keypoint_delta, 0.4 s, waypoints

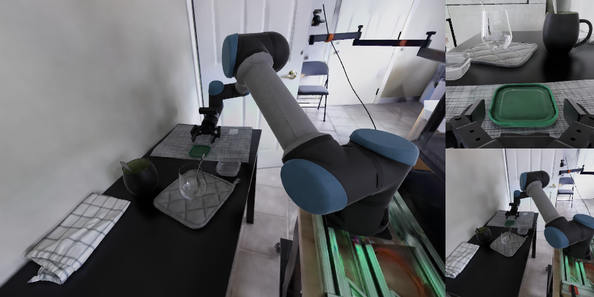R -120 434 751, -24 26 -94, -97 0 24, 85. Camera 467, -3 54 84, 100 6 0

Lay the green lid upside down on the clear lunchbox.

R501516491500498498492499504
